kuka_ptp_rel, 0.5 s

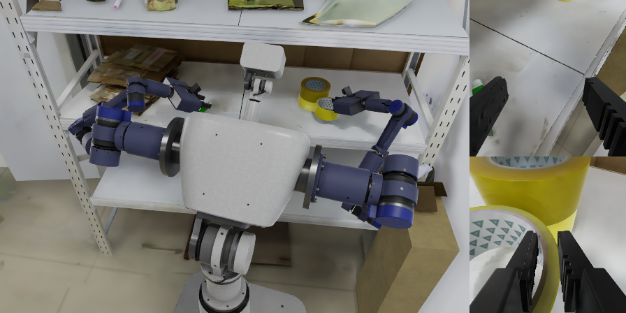R joints -21 93 108 -114 48 97 -44, 736 -207 76, 59 69 -43, 76 -65 0, 12. L joints -7 50 -51 -144 -52 83 -34, 508 250 125, 61 -57 -55, -70 -71 -4, 47. Base. Camera -603 -212 981, 69 22 -69, 30 -95 0

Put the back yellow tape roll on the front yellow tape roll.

R: PTP_REL {A1 11.29, A2 0.00, A3 0.02, A4 -0.48, A5 -1.59, A6 7.62, A7 7.10}
R: GRIP(0.0)
L: GRIP(46.7)
